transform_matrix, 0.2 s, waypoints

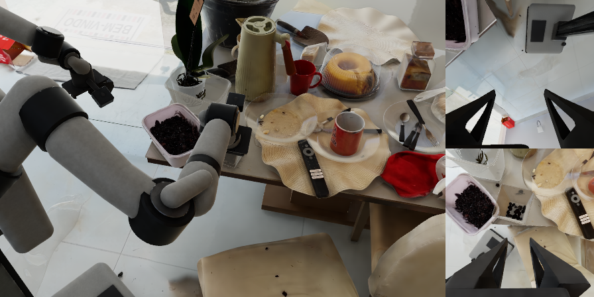R 473 -196 154, 39 35 -85, 58 -82 -6, 40. L 302 184 145, -1 0 -100, -100 -1 1, 89. Camera -87 -751 990, 47 49 -73, 72 -69 0
right matrix: 0.717 0.575 0.394 0.473 0.464 -0.816 0.345 -0.196 0.520 -0.064 -0.852 0.154; gripper: 0.040
left matrix: 0.009 -1.000 -0.010 0.302 -1.000 -0.009 0.002 0.184 -0.002 0.010 -1.000 0.145; gripper: 0.089

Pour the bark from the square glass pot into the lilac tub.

right matrix: 0.757 0.441 0.482 0.518 0.289 -0.888 0.358 -0.192 0.586 -0.131 -0.799 0.142
